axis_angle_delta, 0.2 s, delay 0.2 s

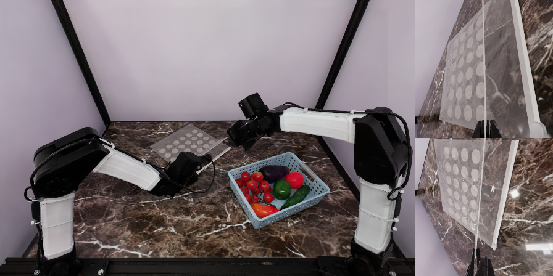R 400 -69 148, 40 52 -75, -47 -59 -66, 0. L 358 92 62, 86 -9 -50, -48 -49 -73, 1. Camera -180 8 658, 77 1 -64, 0 -100 -1

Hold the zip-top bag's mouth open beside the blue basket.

right position: 1.4 0.4 -1.7; rotation: 0.81 -0.42 -0.41 0.7
left position: 0.2 -1.3 -0.1; rotation: -0.15 0.00 0.99 3.2; gripper: 0.0
